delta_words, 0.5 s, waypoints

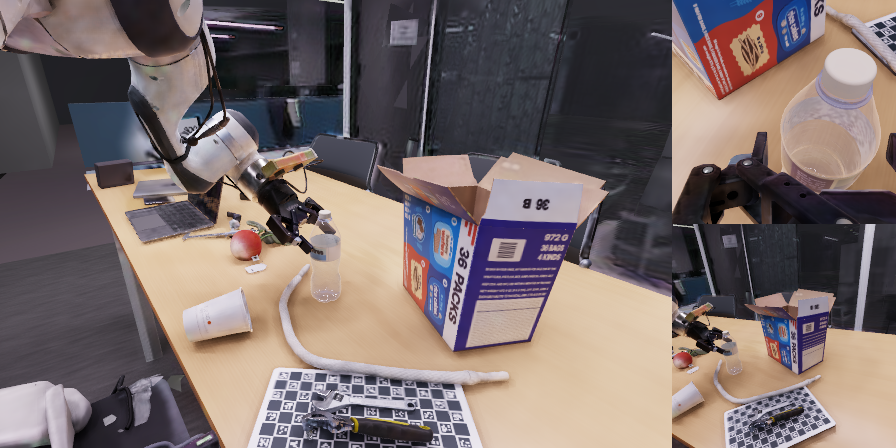R -27 324 676, 71 57 -41, -49 0 -87, 88. Camera 454, 0 38 92, 100 0 0

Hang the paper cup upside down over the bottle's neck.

R left 52 up 42 away 29 tipaway 1 open 1
